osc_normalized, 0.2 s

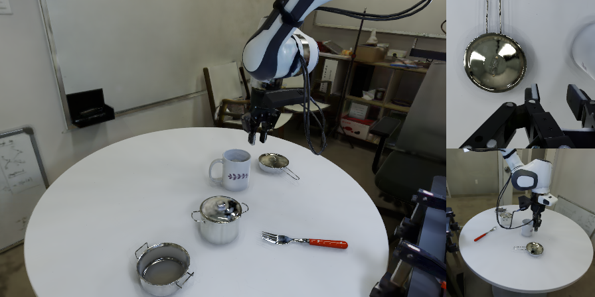R 637 -158 114, 3 0 -100, 35 94 1, 37. Camera 241 534 488, 54 -71 -46, -78 -62 5

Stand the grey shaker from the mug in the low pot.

[0.074, 0.281, 0.055, 0.003, -0.003, 0.209, 0.17]
